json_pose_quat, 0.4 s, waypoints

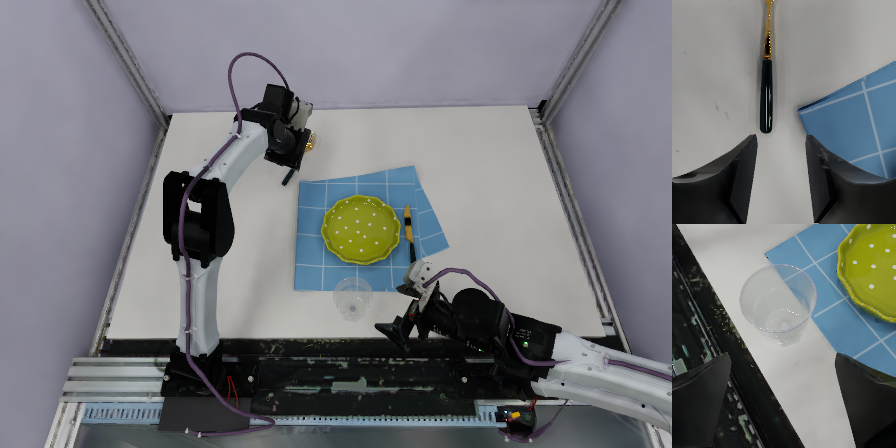R 120 -68 125, 46 81 -35, 85 -52 -8, 89. L 516 164 83, 48 -15 -86, -36 -93 -4, 39. Camera -113 14 860, 50 3 -87, 1 -100 -3
{"right": {"position": [0.120, -0.068, 0.125], "rotation": [0.308, -0.727, -0.381, -0.481], "gripper": 0.089}, "left": {"position": [0.516, 0.164, 0.083], "rotation": [0.027, 0.948, -0.183, 0.261], "gripper": 0.039}}

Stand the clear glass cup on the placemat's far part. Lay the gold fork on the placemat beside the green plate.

{"right": {"position": [0.118, -0.055, 0.122], "rotation": [0.318, -0.707, -0.385, -0.500]}, "left": {"position": [0.529, 0.178, 0.079], "rotation": [0.044, 0.944, -0.205, 0.253], "gripper": 0.040}}
